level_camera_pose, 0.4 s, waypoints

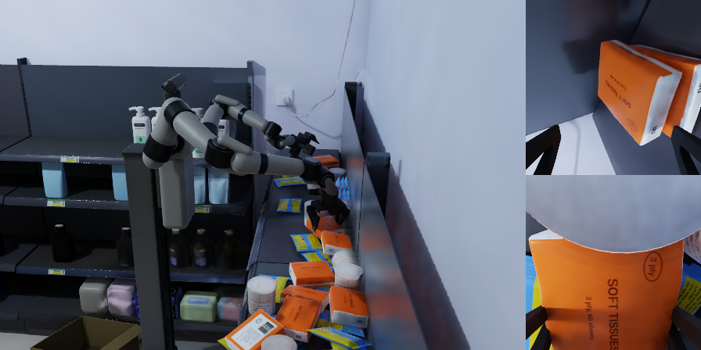R 212 749 1542, -4 100 8, 94 1 35, 82. L 219 680 2159, 75 52 42, -46 85 -25, 89. Camera 788, 0 34 94, 100 0 0
R553687636496600508594501535082 L555670790575552542454585475089

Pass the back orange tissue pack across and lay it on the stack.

R553671635496600508594501534041 L554657788575551541455586476090
